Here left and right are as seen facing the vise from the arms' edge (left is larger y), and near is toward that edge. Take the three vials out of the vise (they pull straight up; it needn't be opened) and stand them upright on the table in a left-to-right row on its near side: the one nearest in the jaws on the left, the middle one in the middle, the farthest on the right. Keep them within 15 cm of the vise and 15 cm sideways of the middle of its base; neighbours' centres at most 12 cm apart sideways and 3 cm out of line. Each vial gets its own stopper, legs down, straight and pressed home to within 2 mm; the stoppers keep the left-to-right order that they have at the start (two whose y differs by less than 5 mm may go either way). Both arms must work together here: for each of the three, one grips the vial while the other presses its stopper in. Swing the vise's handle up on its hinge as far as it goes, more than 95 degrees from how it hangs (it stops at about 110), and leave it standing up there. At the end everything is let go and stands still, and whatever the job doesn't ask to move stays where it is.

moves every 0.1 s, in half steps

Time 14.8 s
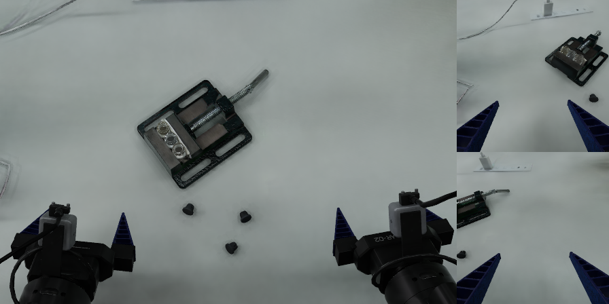C575 R556729294481558580598504520104e577686175 L449727290506556583599503490103e446688169

L522508504486494497494
L546516505472488496494
L561508515470488494488
L559510514470486494488e515530587
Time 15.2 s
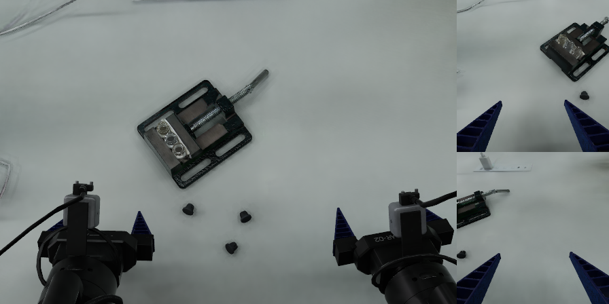C575 R556729294481558580598504520104e577686175 L457731291501571570600499500091e455693180

L559512514470486494488e493524594
L559516512470490496488
L557516512470490494488
L557516512470488494488e496502606
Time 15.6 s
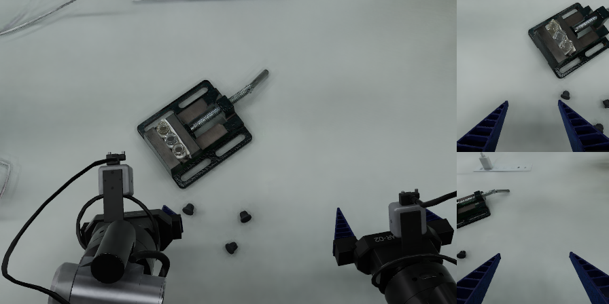C575 R556729294481558580598504520104e577686175 L469735292498586551599495511073e456696200

L555514512468488496488e496494610
L549514512472490498488
L533508511482494499488
Re500500500 L514504503492500499488e479494533
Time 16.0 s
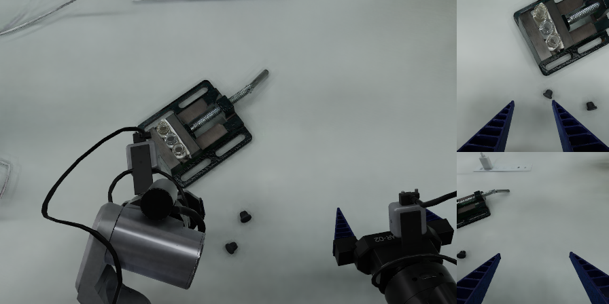C575 R556729294481558580598504520104e577686175 L477737294498593536598495518055e457695216

L514506503488494499488e483488543
L520508504480492498488
L526506506480494496488
L518506503480490496488
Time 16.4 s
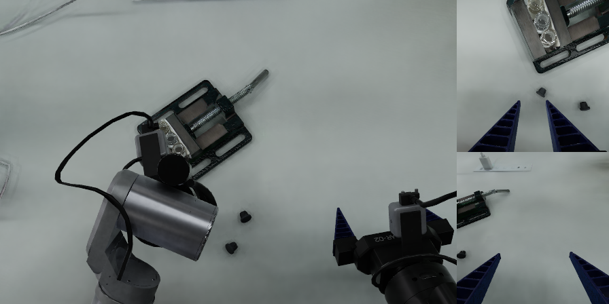C575 R556729294481558580598504520104e577686175 L481739294498597524597496524037e456691226

L516504501480490496492e426458583
L512502501482494499500e415454586
L494502506485498507500e459462559
L506504504484494501500
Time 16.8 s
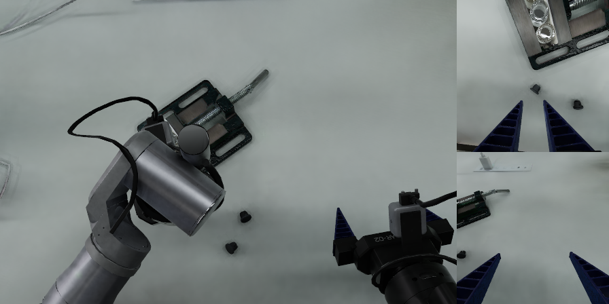C575 R556729294481558580598504520104e577686175 L484740294499599511596498529032e448685239

L510504503478490496500
L510502503478490496500e503466546
L500500504490448499500
L496500504498406502500
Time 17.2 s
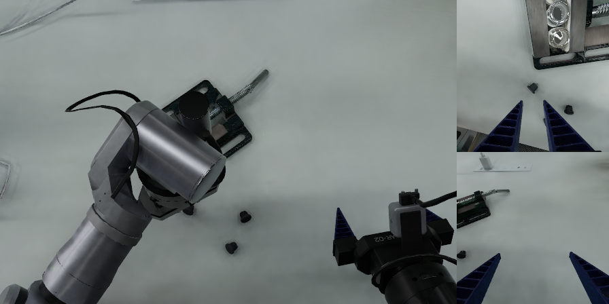C575 R556729294481558580598504520104e577686175 L485740294500600500582500557032e449680244

L502502498500396500500
L500500500500398500500
L500500498500398498500e491506491
L500500500500396500500
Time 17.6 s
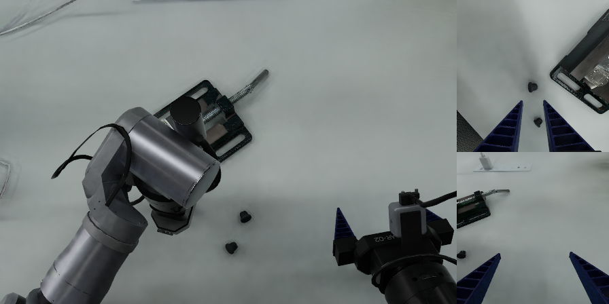C575 R556729294481558580598504520104e577686175 L485740294500600500515500599032e449682242

L500500500500398500500
L502500498500398498500
L500500498500396500500
L502500498500396500500
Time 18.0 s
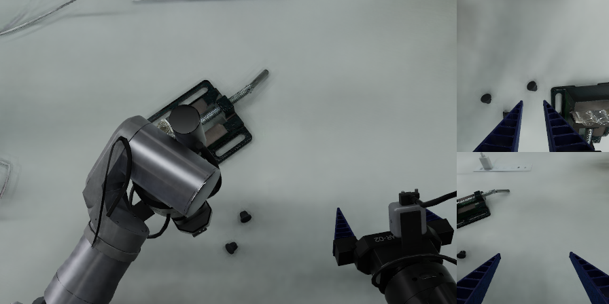C575 R556729294481558580598504520104e577686175 L485740294500600500438500579032e450684240

L500500500500398500500
L500502498500398500500
L500500498500444500500
L502500498500492500500
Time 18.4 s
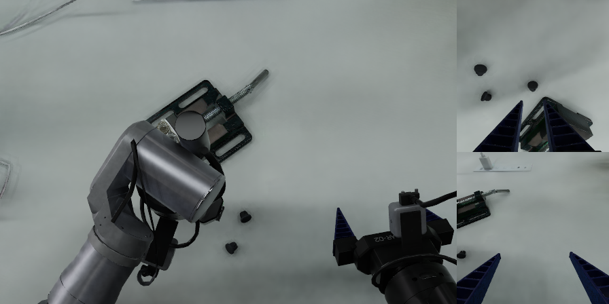C575 R556729294481558580598504520104e577686175 L485740294500600500406500535032e450685239

hold
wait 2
L498528494500504500500
L495556490500508500500
L493556489
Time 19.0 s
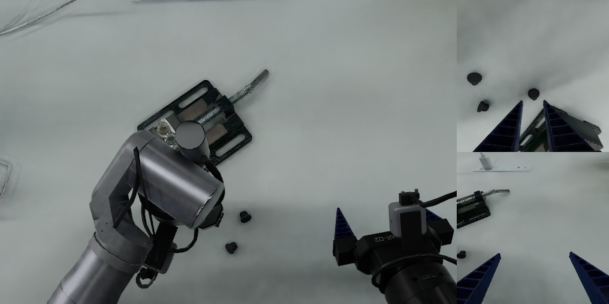C575 R556729294481558580598504520104e577686175 L485745294501600500408500538032e449686237

L496540496e475494506
L500524500e471488514
L496514502
L502506500500500500494
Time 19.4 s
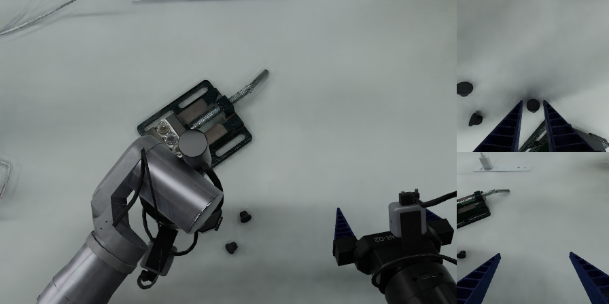C575 R556729294481558580598504520104e577686175 L485751293500600500408500539031e446685238

L500502500500500500494
L500502500500500500488
L500502500500500500488
L500502500500500500488
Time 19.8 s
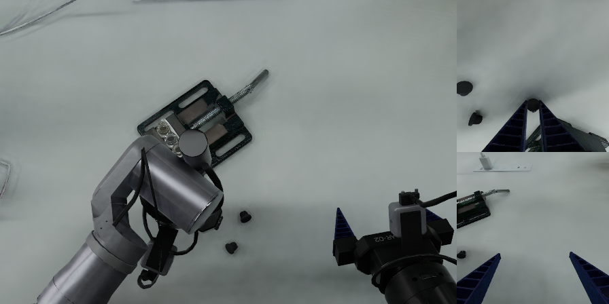C575 R556729294481558580598504520104e577686175 L485751293500600500408500539018e446685238

L500502500500500500490
L500500498500500500494
L500500498500500500494
L500492500500500500494
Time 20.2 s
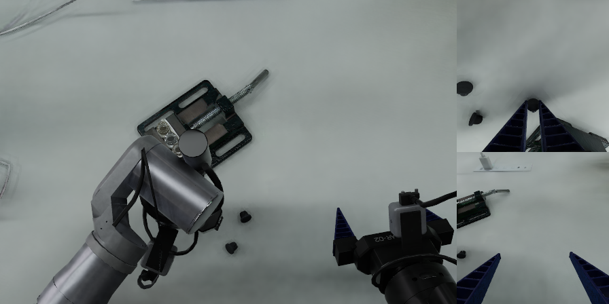C575 R556729294481558580598504520104e577686175 L485751293500600500408500539018e445684238

L498482500500500500504
L500466502e472478524
L502454504e468472530
L499452508
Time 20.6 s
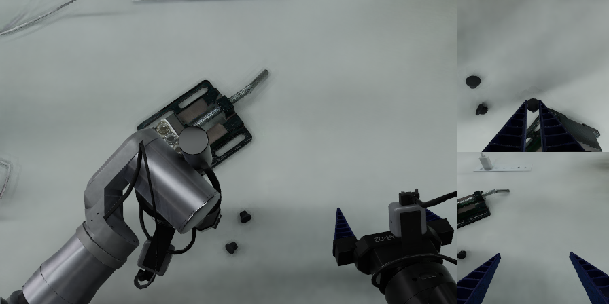C575 R556729294481558580598504520104e577686175 L484745293500600499408500538018e441681242

L504452502
L502470504
L502488506e489488511
L500496502e489490509
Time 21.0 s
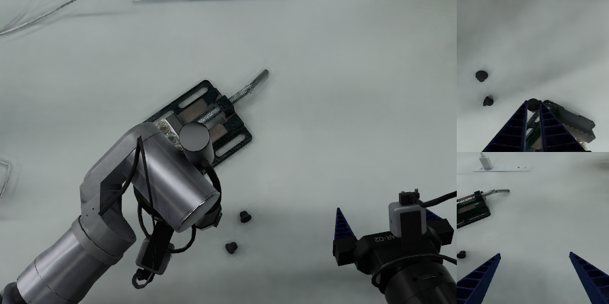C575 R556729294481558580598504520104e577686175 L485741293500600500408500538018e440679243

L500496504
L502498502
L502496502
L502498502
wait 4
L500500500500544500500
L500500500500588500500
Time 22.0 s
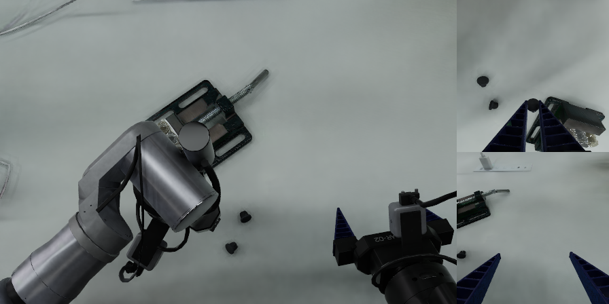C575 R556729294481558580598504520104e577686175 L485740293501600500415501552018e439678244

Re532494504 L496500502500598502500
Re542494507 L496500500500600502500
L496500502502600502500e476460528
L496502502502598502500e480460527
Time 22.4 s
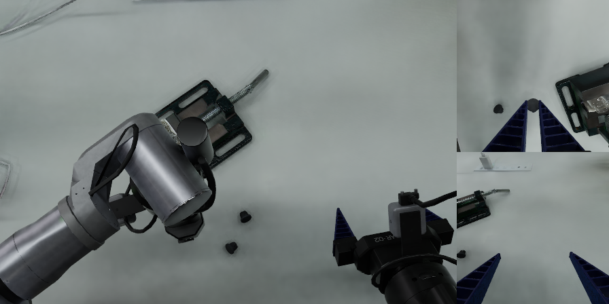C575 R556729294481558580598504520104e582686175 L485740293501600500485500599018e433670250

L496500504500600502500
Re536492507 L496500502500600502500
Re539492509 L496500504502598500500
L496502500500598500500
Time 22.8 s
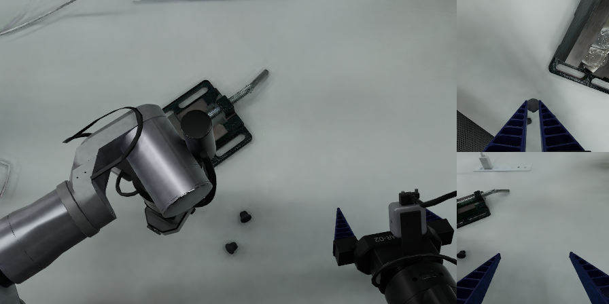C575 R556729294481558579598504520104e585685176 L485740293501600500551500586018e432665254

L496502502500598502500
L496502502500598502500
L496500502500598502500
Re524494506 L496500502502600502500
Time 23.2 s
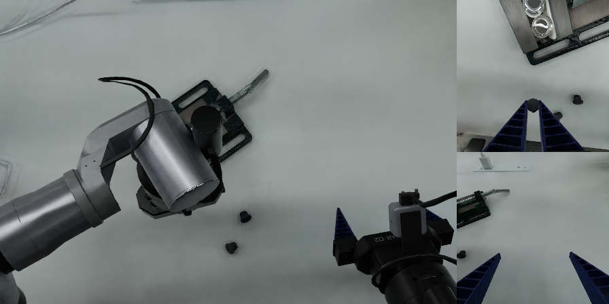C575 R556729294481558580598505520104e586685176 L485740293500600500599500517018e433660258

Re522494506 L498500502502600500500
L498500500500598500500
L484498499515560493500
L470498498527522484500e413510453
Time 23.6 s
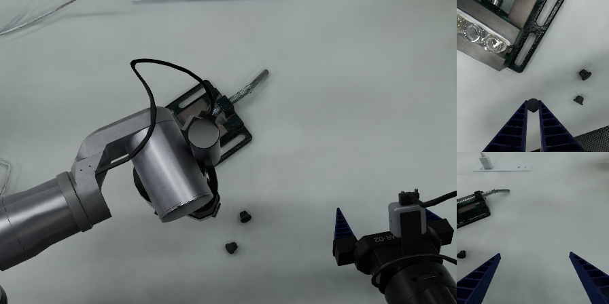C575 R556729294481558580598504520104e588684177 L483740294505600508593499462018e428657256

L465500487527514482500e403514436
L475496484528514478500
R471502508500492500494 L475496488523512482500
R443504518500484500494 L477500488519510487500
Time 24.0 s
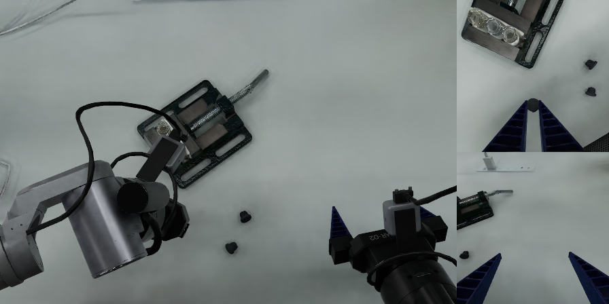C575 R552729296478557579597504523100e588685179 L477739293519595526588495454018e410658244

R430506521500482500488 L483498493519508487500
R455504513500488500488 L487500491511506493500
R455504511500488500488e506508533 L486500493511506493500
R441508516500484498488 L484496497517508487500
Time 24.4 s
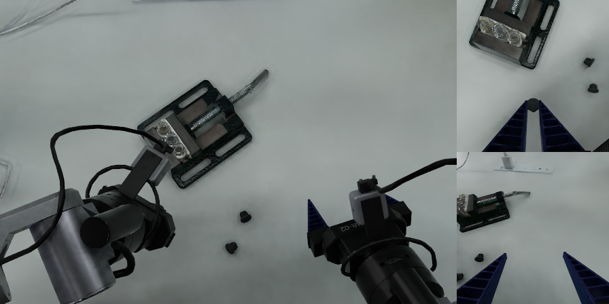C575 R541729299470557577594504534083e588688187 L474738293528589535585494448018e403656236

R430506519502482498488 L475500490519508487500
R455504513500490500488 L484500493511504493500
R455504513500490500488 L487502491511504493500
R441506516500484498488e500510550 L484496497519508487500
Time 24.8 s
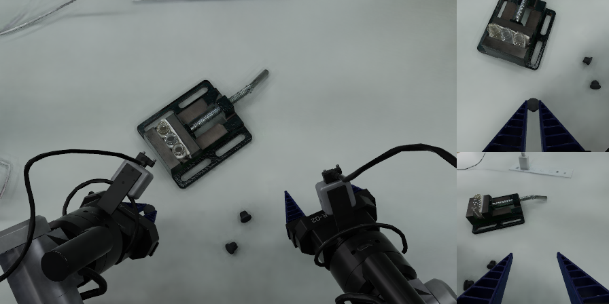C575 R530730302463556574590503543065e587691194 L471737292537582544582494444018e397654227

R428506519500482500488e499508560 L475502490517508487500
R457506513500488500488 L484502493511504493500
R457506511500488500488 L482502495511504493500
R443506516500484498488 L480496496517508489500
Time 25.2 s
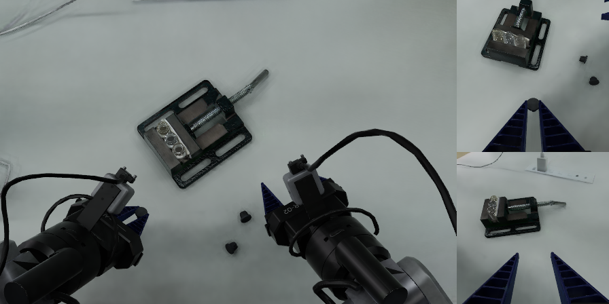C575 R518731306456556570585502552047e586692204 L468736291546573551579494439018e393652219

R428504521500482500488 L470502494519508489500
R455504513500488500488 L482504495511504493500
R457506513500488498492 L480504495510504495500
R441508516500484498500 L480496498517508489500
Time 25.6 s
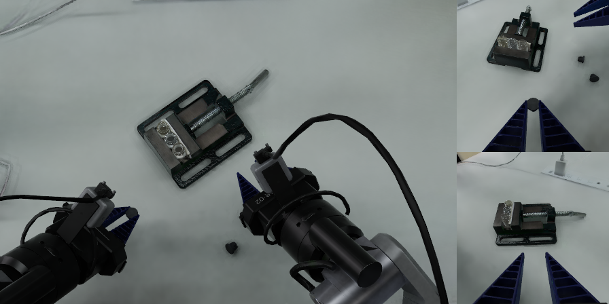C575 R507731309449556565579502561033e583692213 L465736291554563556575495434018e391651213

R428504519500482500500 L470504494517506489500
R455504513500490500500e497494546 L478504496510502495500
R459504513502488500500e500490548 L480502495513504491500
R453508512502484498500 L482496497519508487500
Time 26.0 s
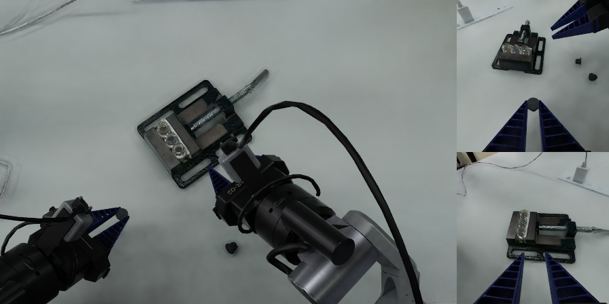C575 R496732312442556560572501569033e581691224 L461735290561552560571497430018e390651208

R453504514500484498500 L472508494515506491500
R465504509500488498500 L482504497510504495500
R475502510500490498500 L486504497504508496500
R476504504500488500500 L488502497502512494500
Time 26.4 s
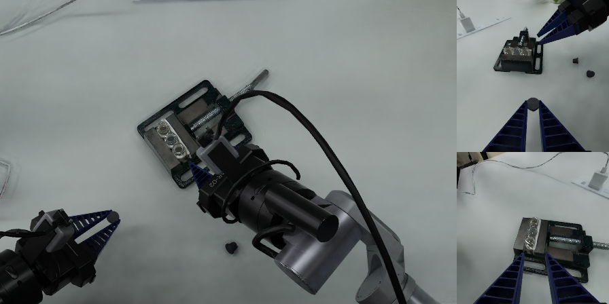C575 R488732314437556554565501576033e579689231 L458735289567544560567498426018e391652208

R479502506500490500500 L486502501504512496500
R486506505500492498500e506484531 L488504499502510498500
R488502505500494498500e506486529 L490504499502506498500
R490504503500494498500 L492502499502506498500
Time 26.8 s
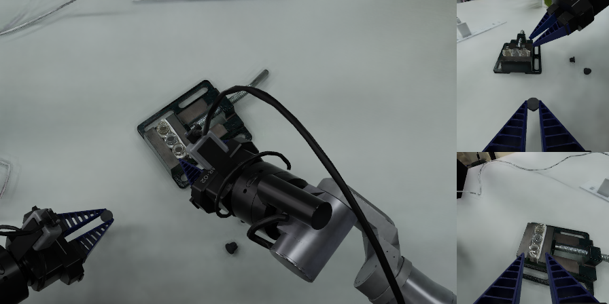C575 R484732315434556551561500579033e579687237 L456735289572541556562498422018e391652212

R492504501 L496502498
R500504502 L494502502500516496500
L490502501499528492500
L485504509500522496500
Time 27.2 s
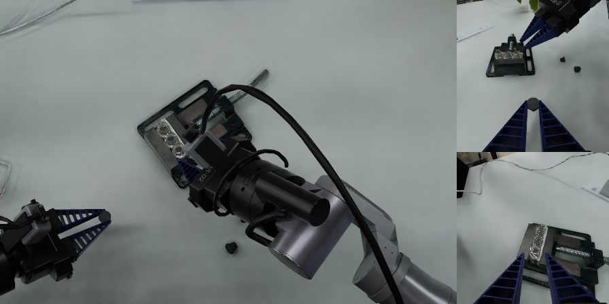C575 R484733315434556550560500580033e579686238 L455735289581537546551495414018e393652218

L490506505500510500500
L496506500
hold
hold
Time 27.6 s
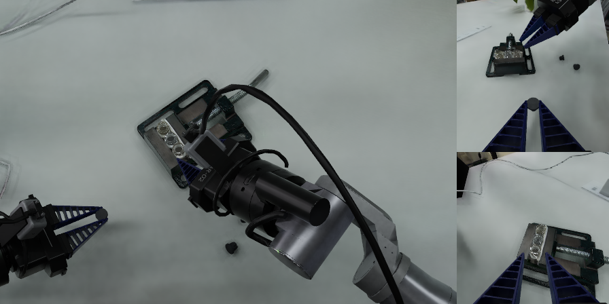C575 R484733315434556550560500580033e579686238 L454735290582537544549495413018e394653220

hold
R489514509
R478526520500498502500
R479526516
R487522513
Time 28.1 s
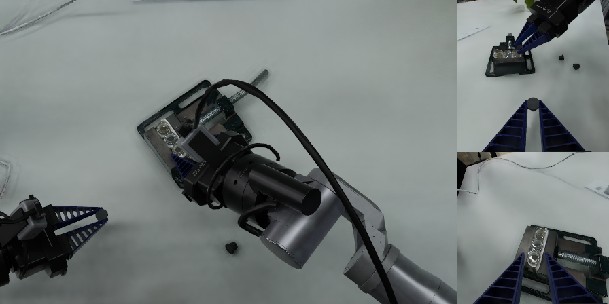C575 R481737318433555549559500580033e576686240 L454735290582537544549495413018e394653220

R490514505
R494508504
R496504500500500500468
R496500498500500500468e501494508
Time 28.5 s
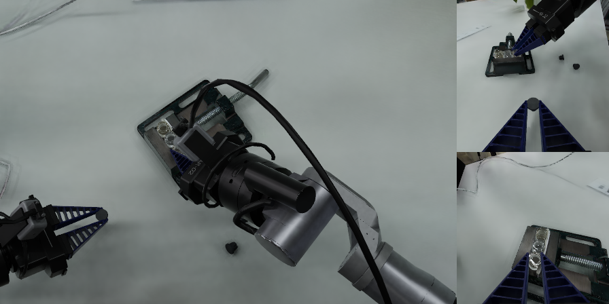C575 R480739319433556549560500580019e574686241 L454735290582537544549495413018e394653220

R498500500500500500483e503494508
R498500500500500500483
R498500500500500500483
R498496500
R496492500
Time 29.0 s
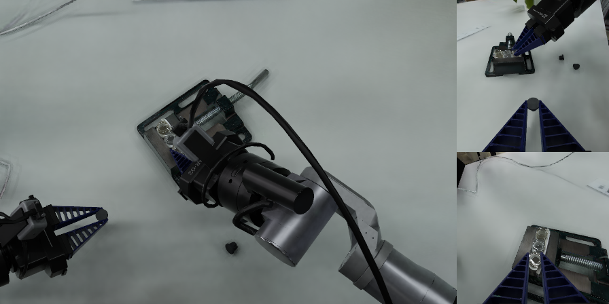C575 R480739319433556549559500580019e574685242 L454735290582537544549495413018e394653220

R494488502
R492484503
R492460503
R492436503
